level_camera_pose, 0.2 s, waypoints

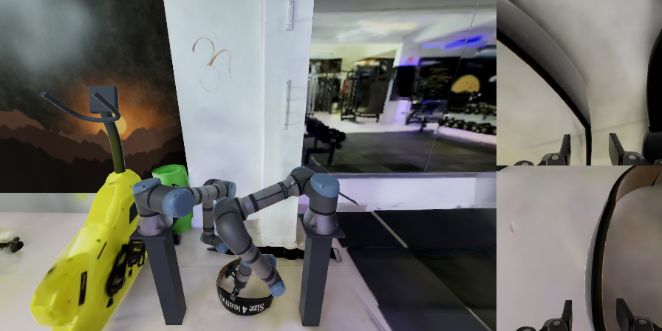R -101 1079 771, -29 96 3, 44 11 89, 44. L -30 1158 1110, 41 91 -1, 23 -10 97, 39. Camera 1212, -1 34 94, 100 2 0
R475770443471596503544511589044 L493790527541591499523490597039

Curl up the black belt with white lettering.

R475772443471596502542511590044 L493791527541591499523490597030
